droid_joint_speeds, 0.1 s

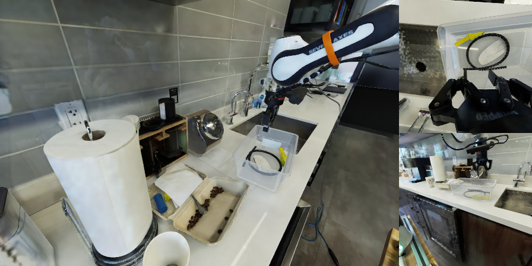R joints 2 7 -11 -113 -4 122 -22, 583 -104 326, 2 -8 -100, -26 96 -8, 57. Camera 252 525 635, 70 -53 -47, -59 -80 2

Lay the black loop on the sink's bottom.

[-0.03, 0.25, -0.06, -0.29, -0.25, 0.57, 0.22, 0.63]
